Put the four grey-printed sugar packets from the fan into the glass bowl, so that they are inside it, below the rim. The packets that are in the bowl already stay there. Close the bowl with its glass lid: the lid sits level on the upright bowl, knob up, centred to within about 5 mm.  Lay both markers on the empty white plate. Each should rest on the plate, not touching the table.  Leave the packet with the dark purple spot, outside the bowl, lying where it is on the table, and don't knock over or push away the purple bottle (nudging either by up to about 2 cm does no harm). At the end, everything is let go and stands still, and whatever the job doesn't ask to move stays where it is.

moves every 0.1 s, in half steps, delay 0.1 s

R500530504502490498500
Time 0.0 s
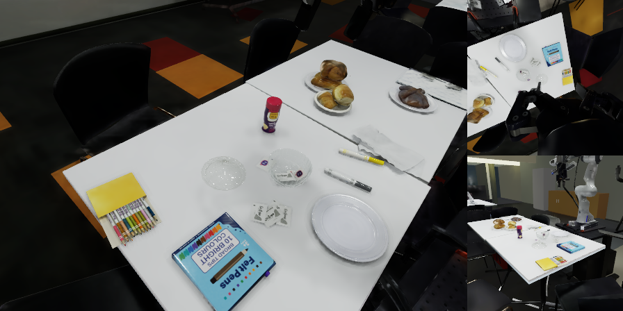C545 R531535335478597495411478459088e642464267

R497560506502482496500
R497568508504478497500
R495582511505474495500
R494588513507470495500
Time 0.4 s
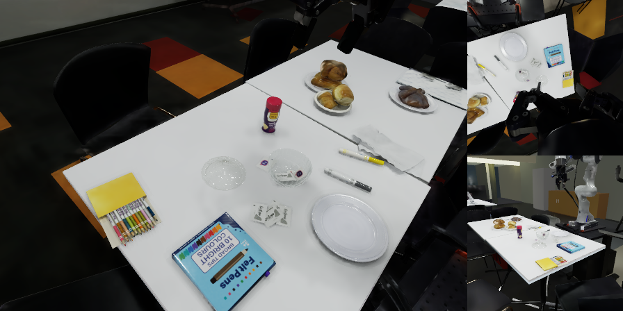C545 R531543336480598493415479452088e640464269

R494594515509468495500
R495570511508476497500
R497572512509476495500
R496574514509472495500
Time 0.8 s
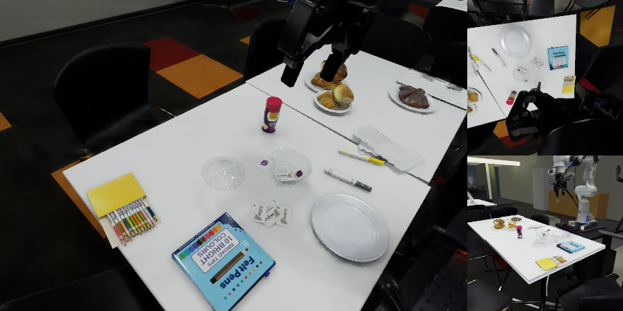C545 R530555337483598493421482442088e636464273

R496584514509468495500
R497566512506476497500
R497570512506474497500
R494576513509472495500
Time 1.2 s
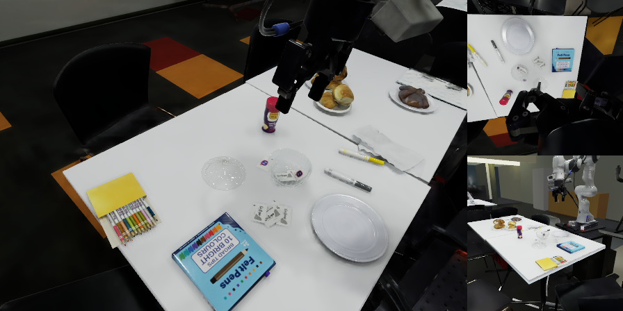C545 R530566338486599493428485432088e632465277

R494586515509468495500
R495566511506474497500
R495572511506474497500
R494576513509472495500
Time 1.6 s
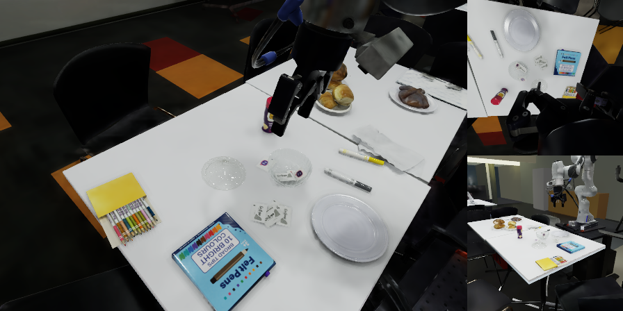C545 R529577339490599493437488423088e627466282

R494586515509468495500
R495566509506474497500
R493570511506474497500
R494576513508472497500
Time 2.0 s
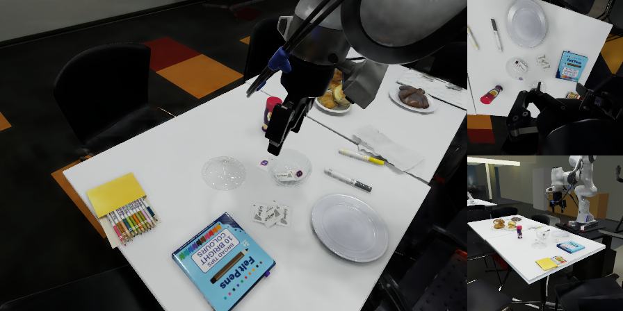C545 R529589341493600494447491416088e622468287

R494586515509468495500
R495566509506474497500
R493570511506474497500
R490574513506472497500
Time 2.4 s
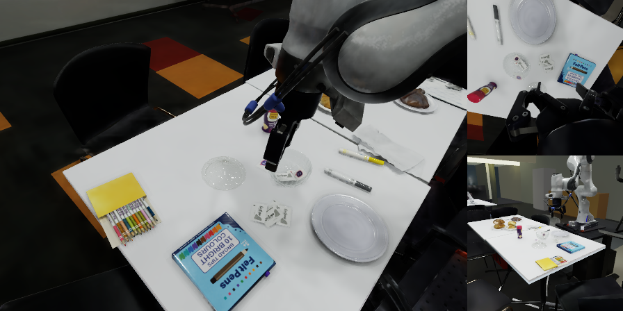C545 R529600342496600496457495410088e617471292

R490584515507468495500
R490566513504474497500
R488570513504476497500
R486570516504478499500
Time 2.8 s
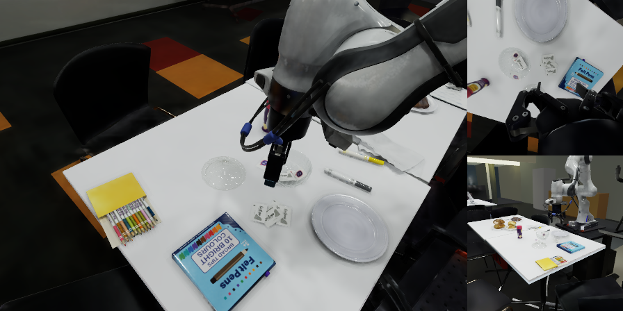C545 R529611342499600497469497405088e611474297

R486572518506478499500
R486566518506482499500
R486558516504486499500
R486548516504490500500
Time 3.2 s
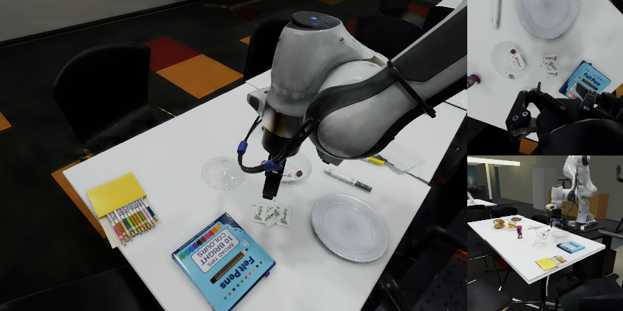C545 R529622342500600499476499403088e607478302

R486538518504494500500
R488532519504496500500
R490526517
R490522517
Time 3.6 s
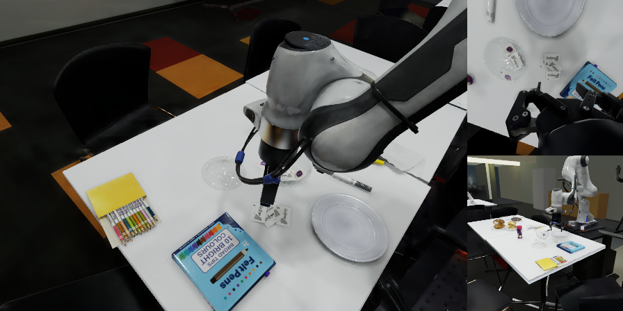C545 R528627342500600498477498403088e603481304

R490520515
R490518515
R490518515
R490514515
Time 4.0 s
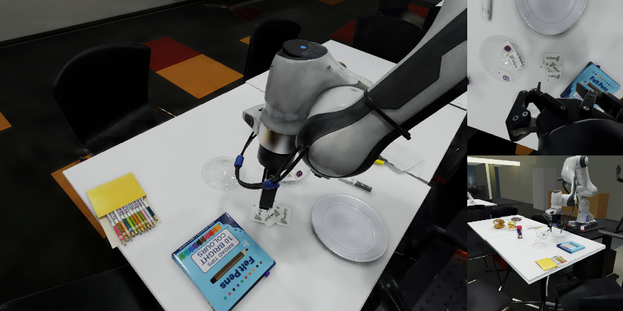C545 R528630342500600498478498402088e602483306

R492508515
R492504515
R492500515
R492500515
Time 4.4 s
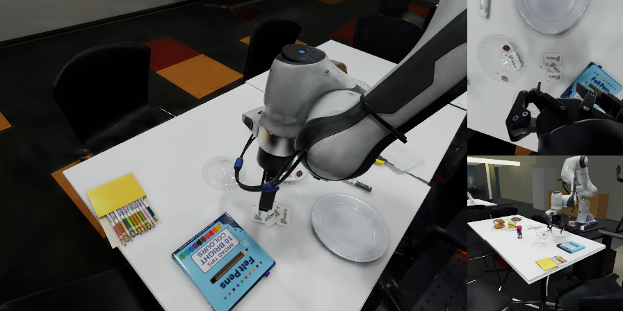C545 R528631343500600498478498402088e601483306

R492500515
R493500511
R495502507
R496502501
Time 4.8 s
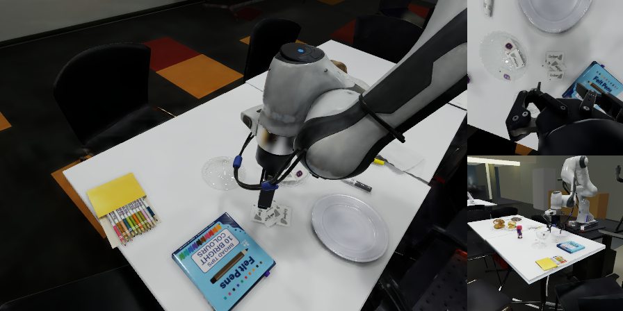C545 R527631344500600500479500402088e601484306

hold
hold
hold
hold
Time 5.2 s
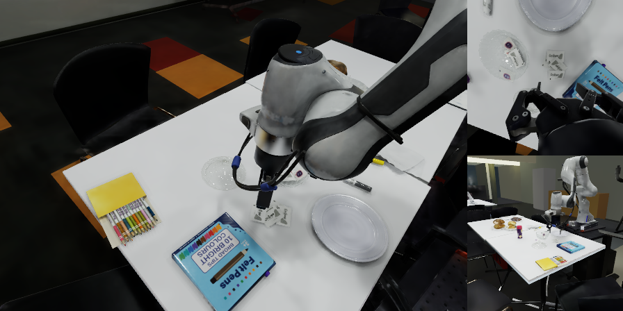C545 R527631344500600500479500402088e600484306

hold
R498528498500500500485
R497552494500500500485
R497562492500500500487
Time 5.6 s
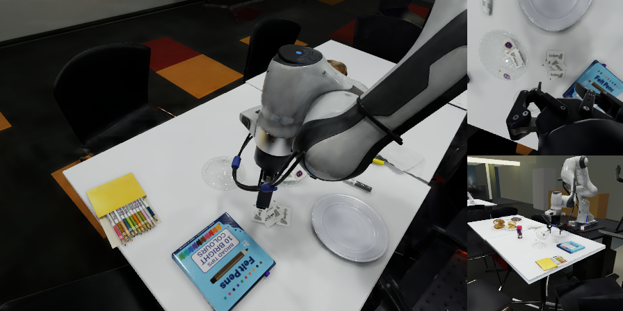C545 R527633344500600501478501402075e599485307

R497568494
R496560498
R496550501
R496540503
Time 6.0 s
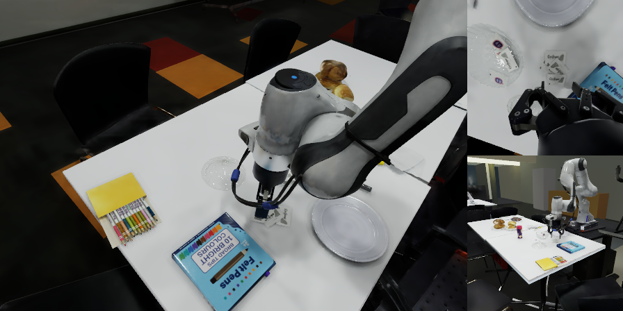C545 R527643343500600500479500402073e595490309

R494530503
R496522503
R496520501
R496518501
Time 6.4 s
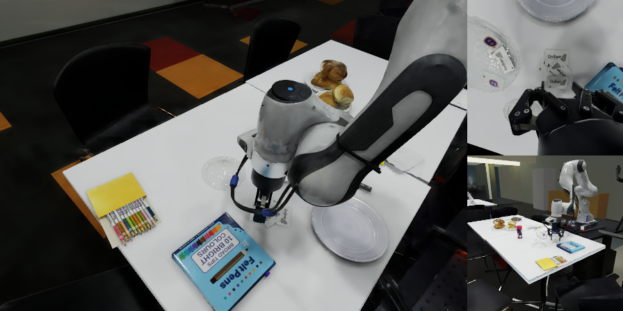C545 R527647343500600500479500402073e593493311

R498520500
R498520500
R498516500
R498510502
